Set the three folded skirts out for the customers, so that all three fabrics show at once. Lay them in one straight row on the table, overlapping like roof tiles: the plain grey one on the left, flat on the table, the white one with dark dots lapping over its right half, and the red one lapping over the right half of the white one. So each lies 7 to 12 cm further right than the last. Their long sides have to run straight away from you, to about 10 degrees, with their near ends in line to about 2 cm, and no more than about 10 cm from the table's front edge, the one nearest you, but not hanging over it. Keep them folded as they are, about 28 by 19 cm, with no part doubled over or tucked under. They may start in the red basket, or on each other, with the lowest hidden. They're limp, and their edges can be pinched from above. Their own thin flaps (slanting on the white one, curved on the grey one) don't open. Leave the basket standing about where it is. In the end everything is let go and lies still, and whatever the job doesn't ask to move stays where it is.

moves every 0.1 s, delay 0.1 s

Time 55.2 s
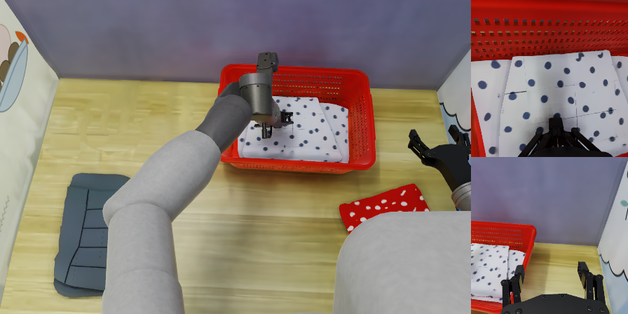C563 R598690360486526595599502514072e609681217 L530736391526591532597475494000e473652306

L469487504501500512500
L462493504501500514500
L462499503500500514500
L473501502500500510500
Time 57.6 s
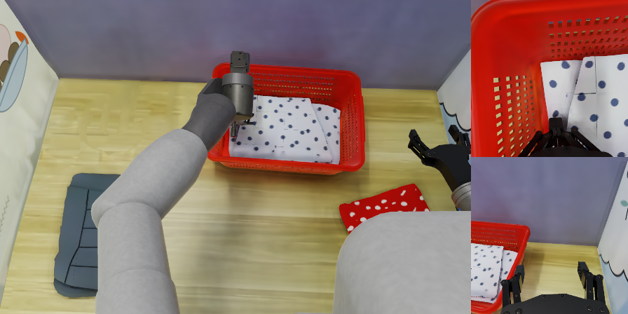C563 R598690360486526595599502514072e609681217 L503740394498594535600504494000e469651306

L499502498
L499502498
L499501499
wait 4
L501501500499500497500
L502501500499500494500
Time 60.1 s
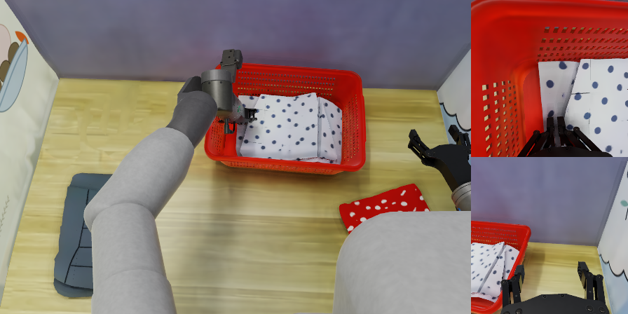C563 R598690360486526595599502514072e609681217 L509739395521592533598480494005e467650305

L502483504501500502518
L502485504501500500514
L501487504501500500522
L502489503501500500515
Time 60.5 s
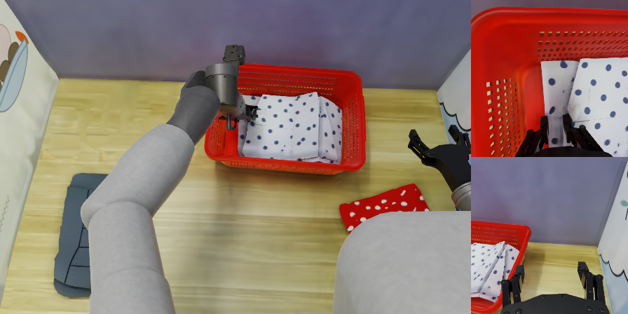C563 R598690360486526595599502514072e609681217 L509736395518593532598483494023e466649306

L503490503501500499516
L502491503501500499509
L501493504501500499505
L502494504
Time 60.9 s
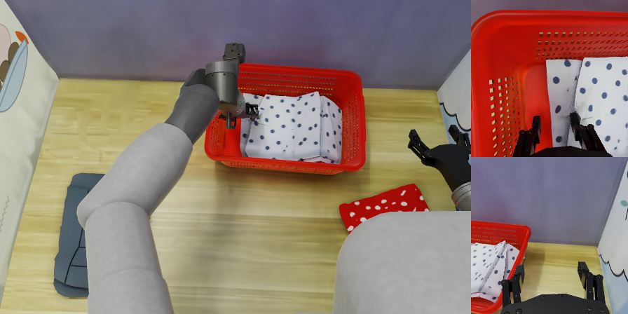C563 R598690360486526595599502514072e609681217 L509734395518593532598483494041e465649305

L502495504
L502495504
L502495504
L502496503
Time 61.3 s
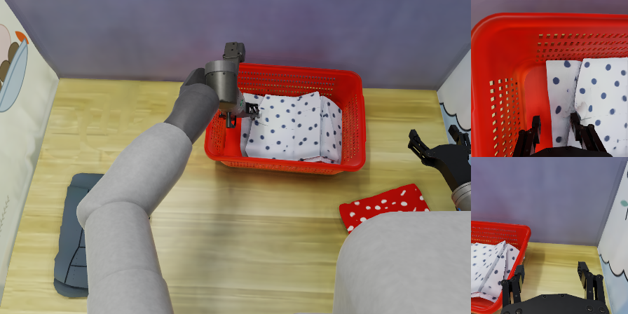C563 R598690360486526595599502514072e609681217 L509734395518593533598483494041e465649305

L501498502
hold
hold
hold
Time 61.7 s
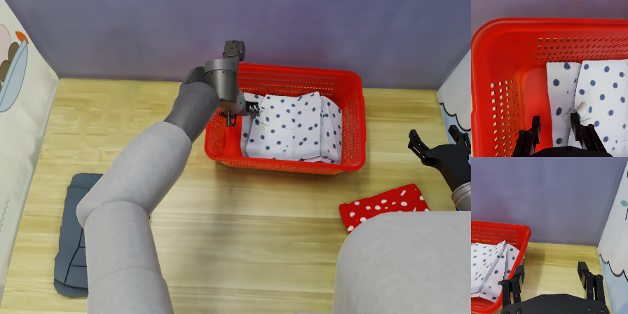C563 R598690360486526595599502514072e609681217 L509733395519593533598482494041e465649306

hold
L500495500501500501500
L498491499
L497489499500500502500
L494490499
L497491499
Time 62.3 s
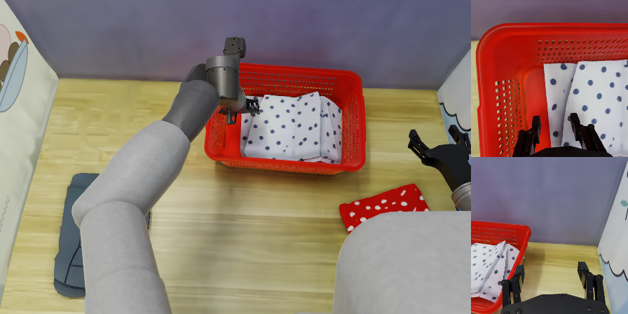C563 R598690360486526595599502514072e609681217 L509730395517593534599484494041e463648305

L496494499500500502500
L497497499
hold
hold
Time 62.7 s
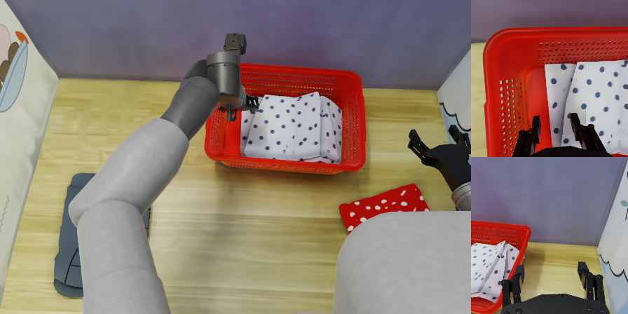C563 R598690360486526595599502514072e609681217 L508727395516593534599486494041e463648305

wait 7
L500510500500501499500
L501520500500502498500
L500517498
L501516497499501499500
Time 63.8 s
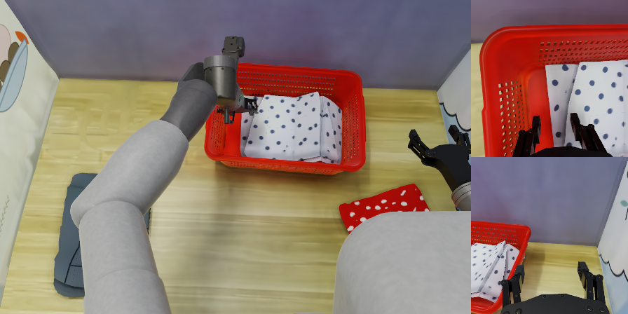C563 R598690360486526595599502514072e609681217 L508731396517593534598484492041e463648305

L502516499
L501518498499501499500
L502515498
L501512499
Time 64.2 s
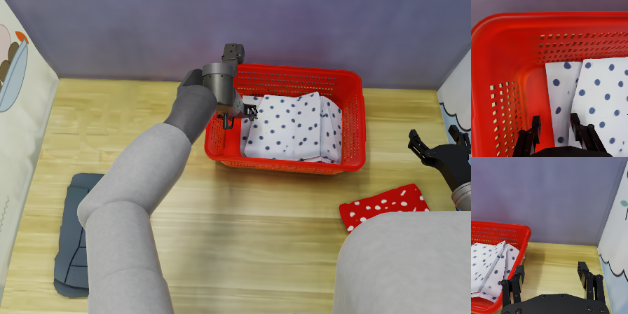C563 R598690360486526595599502514072e609681217 L508736395519592533598483491041e465649306

L502510498
L501507498
L501507498
L502509499
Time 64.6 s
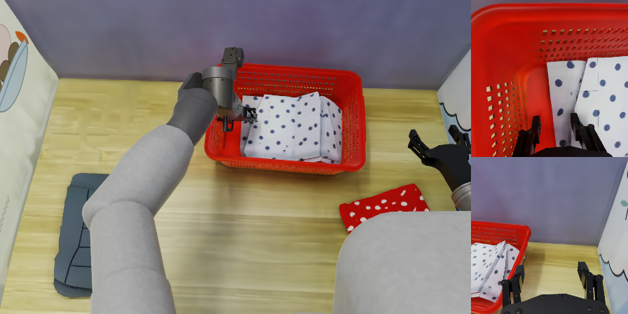C563 R598690360486526595599502514072e609681217 L508739395519592533598483491041e467650306

L502509499
L502507498
L501507497
L500507497500501500460
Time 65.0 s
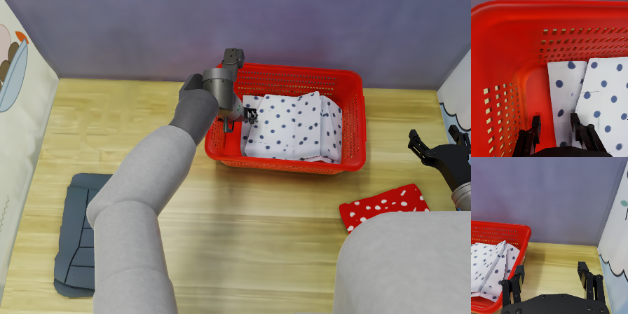C563 R598690360486526595599502514072e609681217 L508740396520592533598482491041e468650306

L500507497500501500460
L496507496500500502471
L498507495499500501490
L499506495499500501492
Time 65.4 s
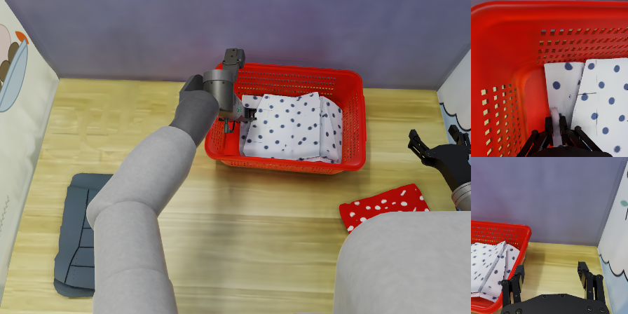C563 R598690360486526595599502514072e609681217 L509740396520592534598482490009e468650306

L499506496499500501492
L499506496499500501492
L499506496
L499505496
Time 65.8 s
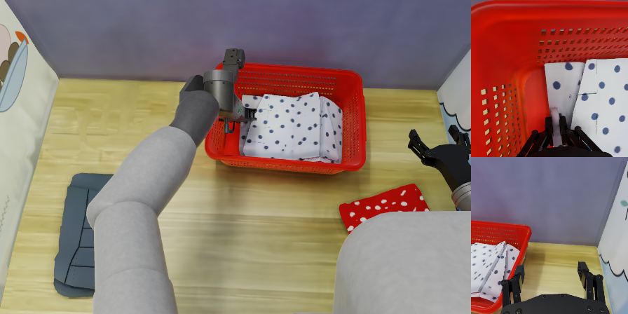C563 R598690360486526595599502514072e609681217 L509740396520592534598482491009e468650306

L499505496
L499505496
L499505496
L499505496
L499505496
L499505496
L499505496
L499505496
L499505496
L499505496
L499505496
L499505496499501501516
L499505496499501501516
L499505496499500501513
L501506495499500500505
L501506495
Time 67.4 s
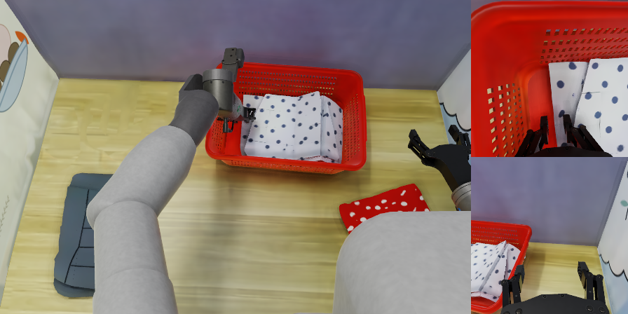C563 R598690360486526595599502514072e609681217 L508740397520592534598483491021e468650306

L501506495
L501506495
L501503496499501500510
L501500497499501500510
L500497498499501500514
L500494500499500500509
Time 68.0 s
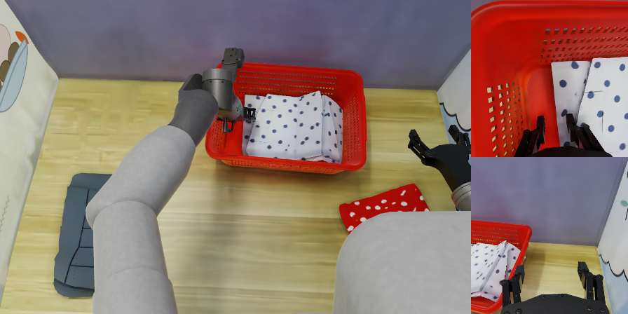C563 R598690360486526595599502514072e609681217 L508740396520592534598482490031e468650306

L500494503499500500508
L501494505500500500505
L502498505
L503503503
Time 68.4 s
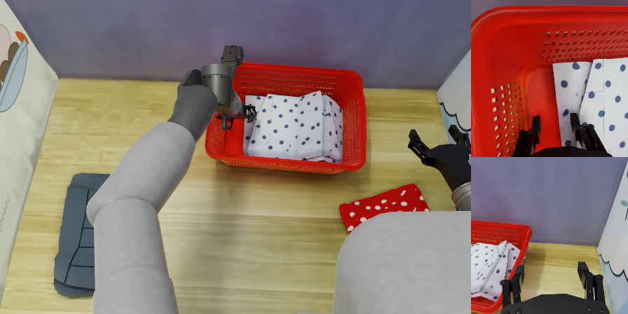C563 R598690360486526595599502514072e609681217 L508738397520593532598482490041e468649307

L502503502
L502503502
L502505502
L502505502
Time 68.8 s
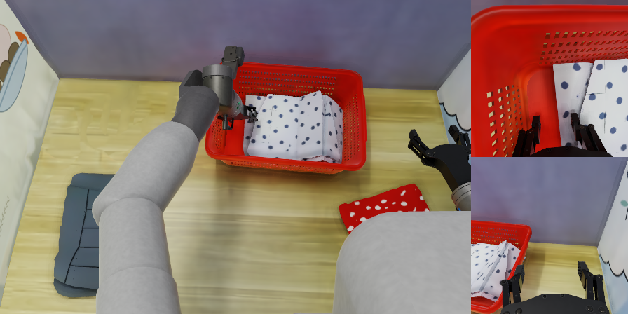C563 R598690360486526595599502514072e609681217 L508740397520592532598482490042e470649307

L501506500
L500507499
L500506498500500501460
L499506497500500501460
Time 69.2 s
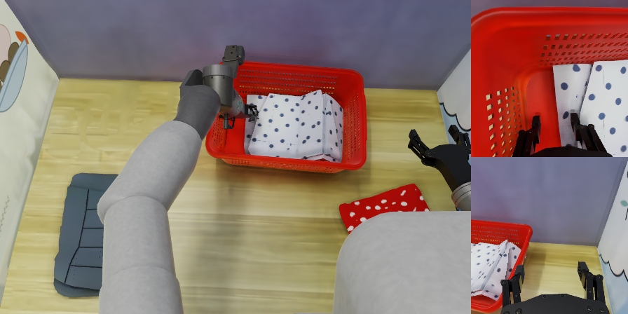C563 R598690360486526595599502514072e609681217 L510740398521592533598481490036e472649307

L495506497500500502470
L493506497499500502490
L495506497499500502492
L495505497499500502492
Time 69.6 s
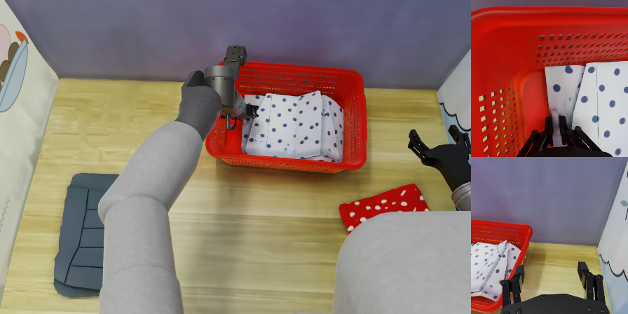C563 R598690360486526595599502514072e609681217 L510740398522592533598480490009e472649307

L495505497499500502492
L495505497
L495505497
L495505497
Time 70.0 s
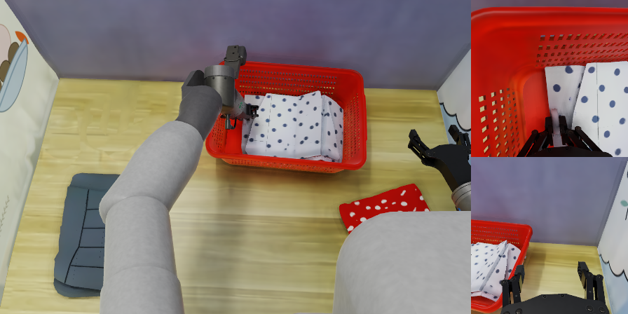C563 R598690360486526595599502514072e609681217 L510740398522592533598481490009e472649307

L495505497
L495505497
L495505497
L495505497
L495505497
L495505497
L495505497
L495505497
L495505497
L495505497
L496503497500500504492
L496500498500500506492
L497495499500500508492
L498491499500500510492
L501484500501500513492
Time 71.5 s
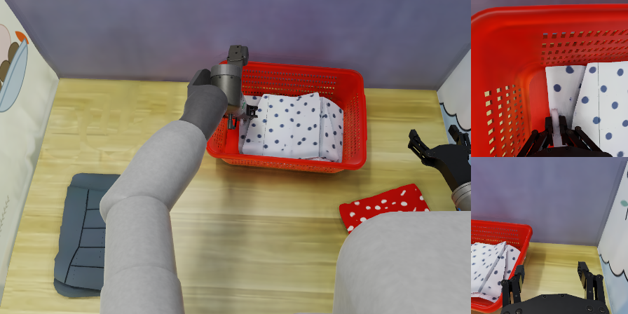C563 R598690360486526595599502514072e609681217 L508739398512594533599490491009e473649308

L504479501502501515492
L506474500502502514492
L505473499502501514492
L504470498502501513492
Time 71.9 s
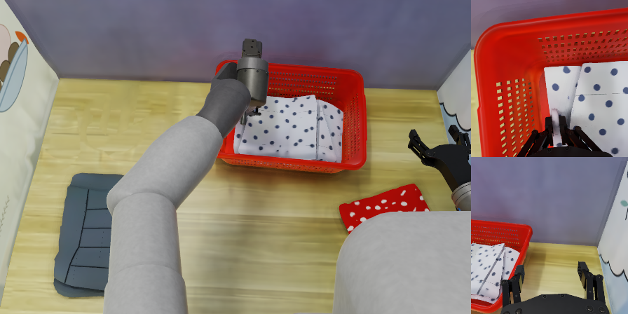C563 R598690360486526595599502514072e609681217 L506732397491593535599513491009e475647309

L506469497502502511492
L506467498502503510492
L506467497502503510492
L506467497502503509492
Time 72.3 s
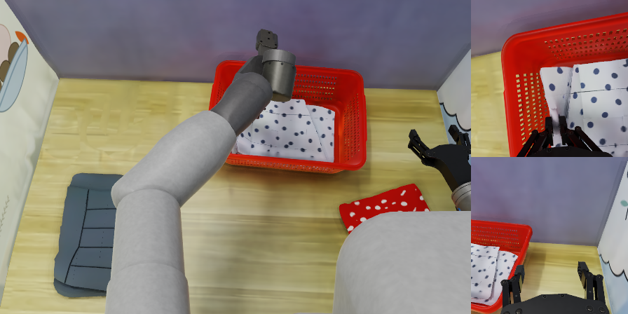C563 R598690360486526595599502514072e609681217 L506720395476590537595530489009e477646310

L506468497502503508492
L506469498502503507492e499482507
L506471498502503507492e498476509
L499475501503502507492
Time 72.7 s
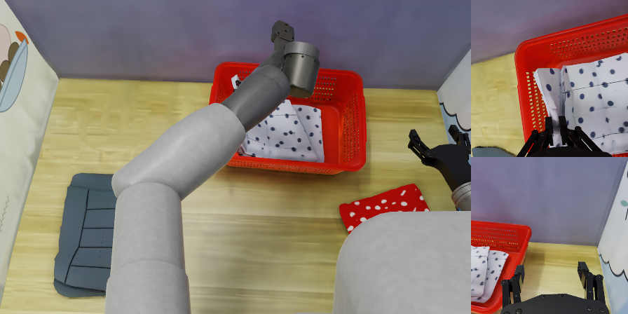C563 R598690360486526595599502514072e609681217 L509709393468587539591540486009e477642311

L499483501502502505492
L499490502501501503492
L499494502
L500497501
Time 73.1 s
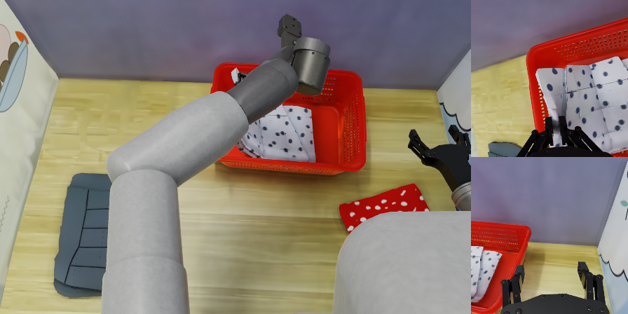C563 R598690360486526595599502514072e609681217 L508704392464584540588545485009e477636313

L501498501
L501498501
L501498501
L501499501
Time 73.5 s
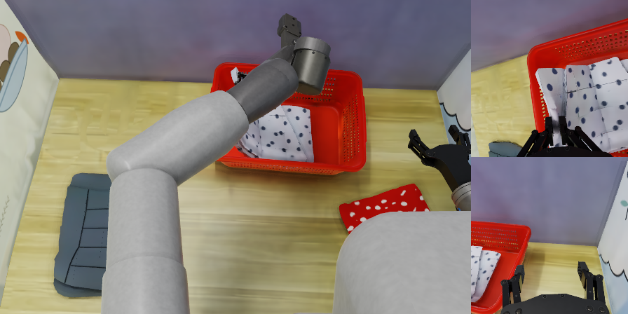C563 R598690360486526595599502514072e609681217 L508704393464584541588545485009e477635313

hold
hold
hold
hold
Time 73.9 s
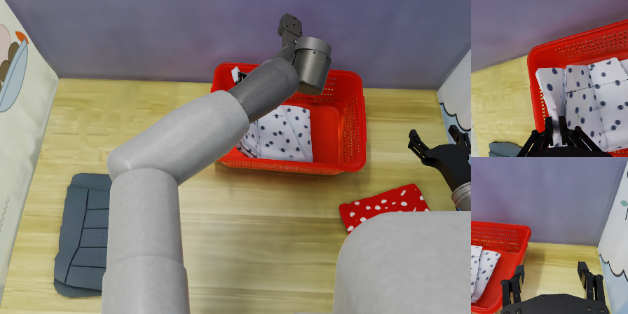C563 R598690360486526595599502514072e609681217 L508704393464584541588545485009e477635313

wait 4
L502488499501504502492
L505477497501507504492
L504466498502510506492e492461506
L503462498503511507492
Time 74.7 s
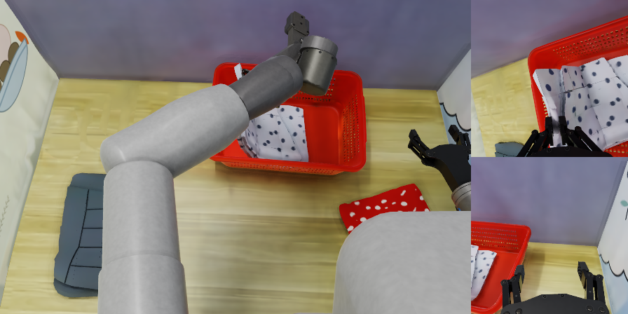C563 R598690360486526595599502514072e609681217 L510700392464583543586547481009e476631314

L503460499503512507492
L504461498503513507492
L503459498503514506492
L502458498502514505492e486463495
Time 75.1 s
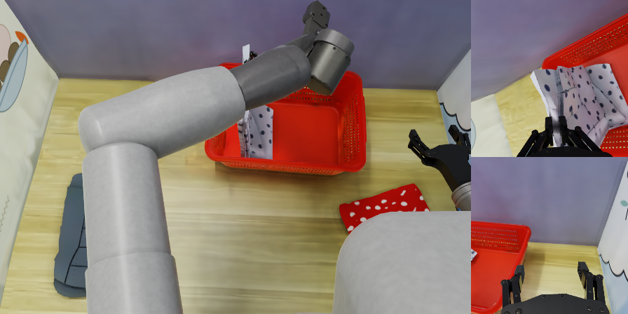C563 R598690360486526595599502514072e609681217 L513683391465577553576556467009e471616315

L501458499502514504492e486461493
L499455499503514504492
L497456498503513503492
L498457498502513502492
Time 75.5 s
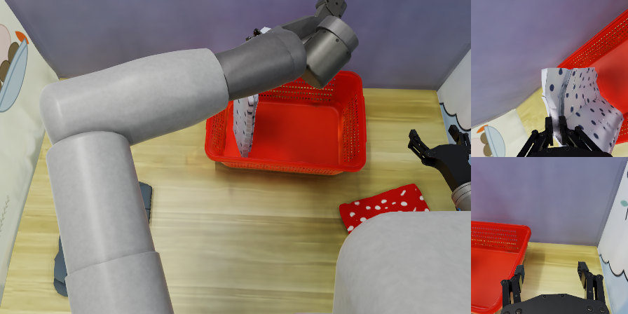C563 R598690360486526595599502514072e609681217 L513667390472574561565562455009e465603312

L497458498502512501492e482472486
L497458497501511501492e484462482
L493459498502510502492
L493461498502510501492
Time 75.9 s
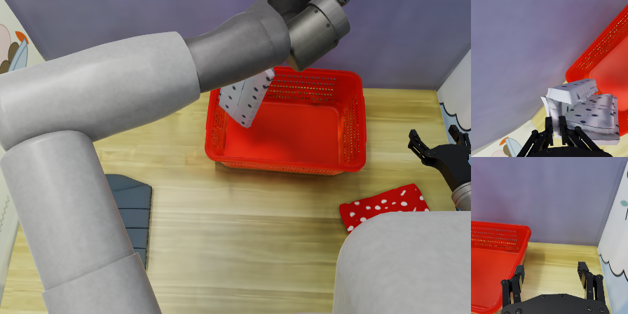C563 R598690360486526595599502514072e609681217 L513651389483573566555563445009e458592307

L494472498501507501492e492470481
L494479499501504501492e496478486
L497490500
L498496500
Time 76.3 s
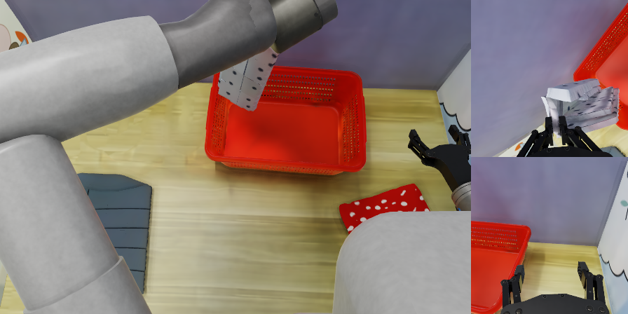C563 R598690360486526595599502514072e609681217 L511641388488572569549565441009e455582301

hold
hold
hold
hold
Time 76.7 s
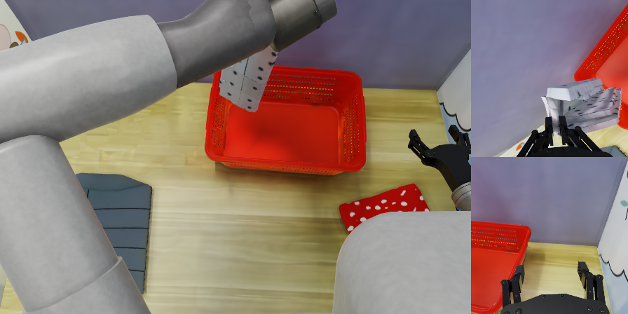C563 R598690360486526595599502514072e609681217 L511641388488572569549565441009e455582300

hold
hold
hold
hold
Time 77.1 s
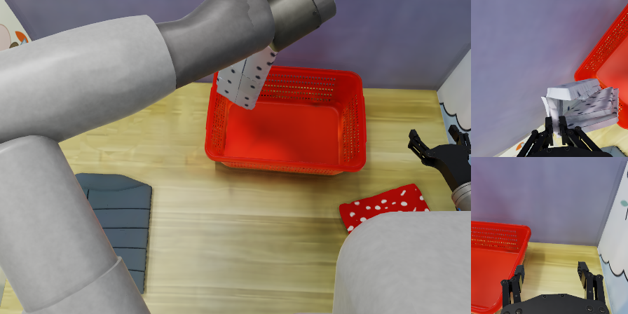C563 R598690360486526595599502514072e609681217 L511641388488572569549565441009e455582300

hold
hold
hold
hold
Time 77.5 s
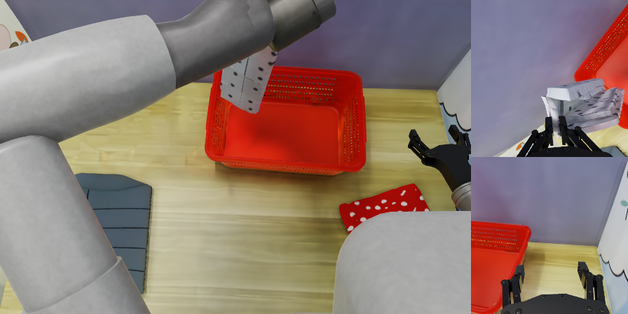C563 R598690360486526595599502514072e609681217 L511641388488572569549565441009e455582300

hold
hold
hold
hold
